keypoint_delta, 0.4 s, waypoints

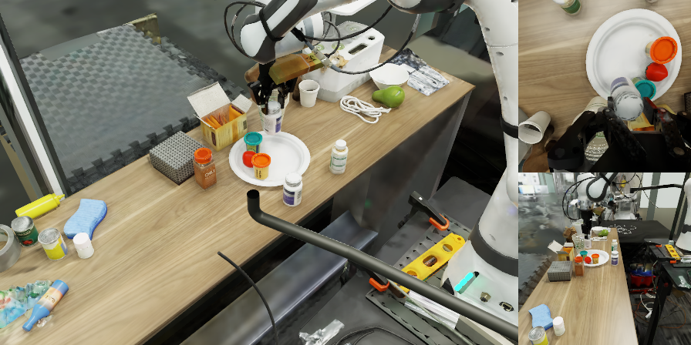R 33 764 1012, 0 100 0, -84 0 -54, 40. Camera 912, 0 70 71, 100 0 0

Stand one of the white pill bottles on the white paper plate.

R497521505466500478532500521
